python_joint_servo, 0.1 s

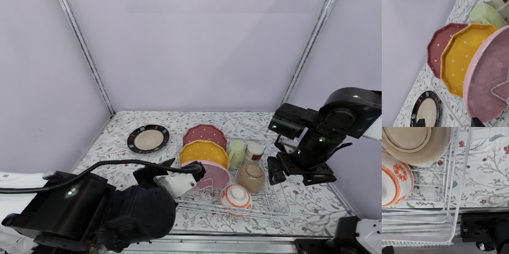R joints 46 74 72 -89 -1 46, 131 -262 190, -1 -1 -100, -1 -100 1, 94. L joints -93 80 62 -28 -60 8, 128 58 254, 85 -39 -35, -51 -46 -72, 39. Camera -93 8 579, 77 2 -64, 2 -100 -1
right.servo_j([0.799, 1.292, 1.254, -1.547, -0.010, 0.802])
right.gripper.move(0.094)
left.servo_j([-1.619, 1.400, 1.080, -0.494, -1.041, 0.137])
left.gripper.move(0.039)

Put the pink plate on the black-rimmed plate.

left.servo_j([-1.621, 1.439, 1.036, -0.443, -1.059, 0.121])
left.gripper.move(0.040)
